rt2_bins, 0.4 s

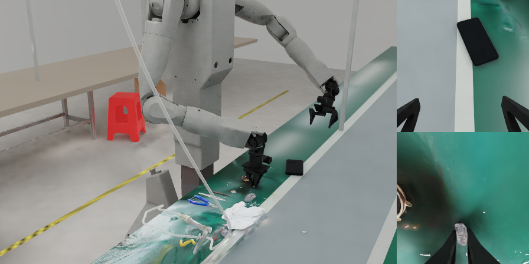R 353 -78 17, 0 1 -100, 100 -10 0, 12. L 456 403 175, 3 -71 -70, -100 -3 -1, 89. Base. Camera 1111 -1624 879, -53 78 -34, 83 56 0

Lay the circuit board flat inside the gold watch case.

0 127 130 137 129 129 129 255 128 128 128 128 128 128 0 128 128 128
